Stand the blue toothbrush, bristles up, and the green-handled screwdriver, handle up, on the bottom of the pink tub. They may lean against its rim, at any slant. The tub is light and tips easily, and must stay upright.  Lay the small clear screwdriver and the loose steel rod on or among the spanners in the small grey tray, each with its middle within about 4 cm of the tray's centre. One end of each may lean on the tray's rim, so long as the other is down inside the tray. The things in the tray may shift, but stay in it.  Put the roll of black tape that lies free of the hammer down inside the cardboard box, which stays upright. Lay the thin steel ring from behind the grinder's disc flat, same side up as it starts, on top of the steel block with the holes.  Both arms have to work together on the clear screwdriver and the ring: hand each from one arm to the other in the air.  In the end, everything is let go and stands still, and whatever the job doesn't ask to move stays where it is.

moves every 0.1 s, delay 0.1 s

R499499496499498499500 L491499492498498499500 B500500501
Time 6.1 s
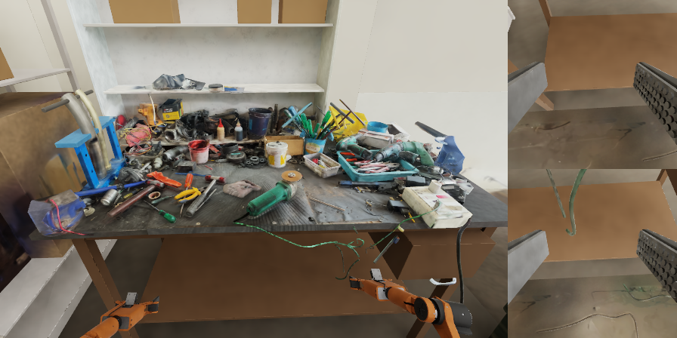C530 R596696393499568573600502499073e601651255 L405704380502565576600500497072e396654239 E500530

R495499491498497500500 L483496484497496498500
R493498484496494499500 L470495472494492497500
R492497479495492498500 L460494462492489496500
R491495474494490497500 L455494458492488496500
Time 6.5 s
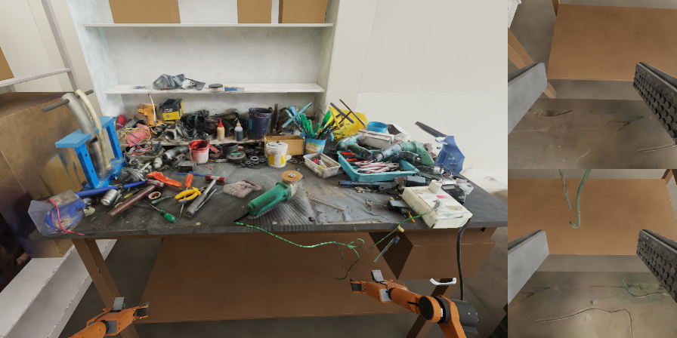C530 R595694388496571570600500506073e604651254 L396703372498570571600496507072e394653236 E500530

R489495470492487497500 L454494457491488496500
R489494468491487497500 L455494457491489495500
R489493467492487496500 L454493457491489495500
R488493466492486496500 L454493456491488496500
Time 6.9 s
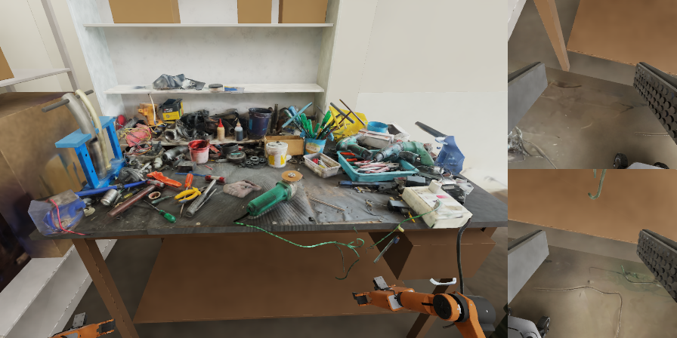C530 R591692375489579560597495525073e612650253 L376701353492580560596491525072e388652228 E500530

R489493466491486496500 L454492457491488496500
R489492467491487496500 L454493457491488495500
R489492467492487496500 L455493458491488495500
R489493466492486496500 L460493460492486494500
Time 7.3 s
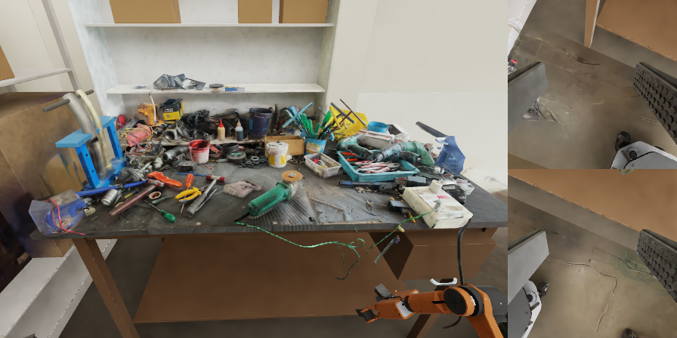C530 R587688361484587546589493545073e618648255 L355699333487589545590491543072e389652228 E500530

R489493467492486496500 L455492460492487495500
R488492467491486497500 L452492458491488496500
R488492467491486497500 L452492458491488496500
R489492469492487496500 L453492458491488496500
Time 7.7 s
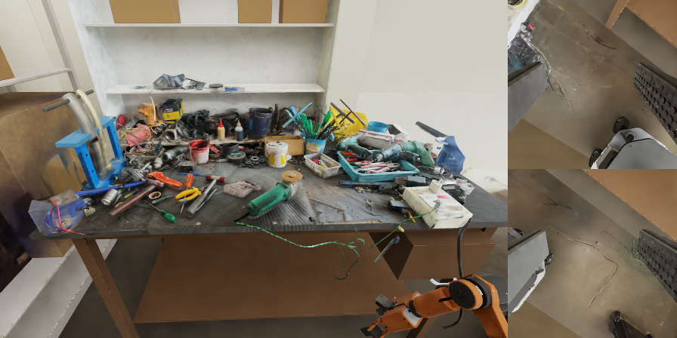C530 R583685347481593531577494563073e622646259 L336696315488595530579491561072e386651233 E500530

R489493470493488496500 L453492458491488496500e471491510
R491494475494490497500 L453491459491488496500e471490512
R492495478494491498500 L453491460492488496500
R493496482495493499500 L458492465493490496500
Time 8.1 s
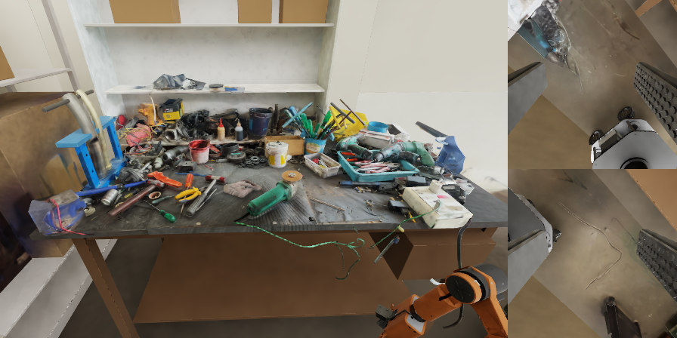C530 R580682335483597518566497575073e623645263 L317693296490599514565496576072e374647235 E500530

R493497486497494499500 L465494470494492497500
R494498490498496499500 L476495480496494498500
R496499493498498500500 L484496488497496499500
R497500496 L492498495
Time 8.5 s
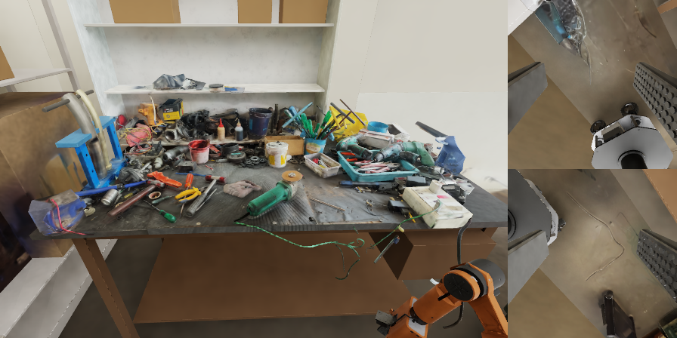C530 R579681330484598513560499580073e623644265 L305692284494600505556499583072e364642236 E500530

R497500498 L496499500
R497500499 L498499501
R497501499
R497501499
R497501499
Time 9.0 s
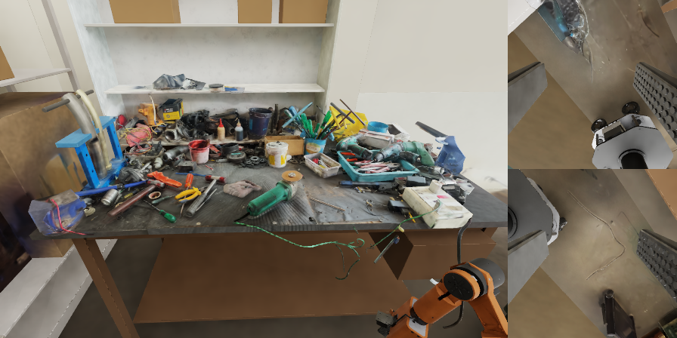C530 R579680330484598513560499580073e623644265 L303691283494600504556500583072e362642236 E500530

hold
hold
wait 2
R500493500e500493501 L500493500e501493499
R500486500e500486501 L500486500e501486499
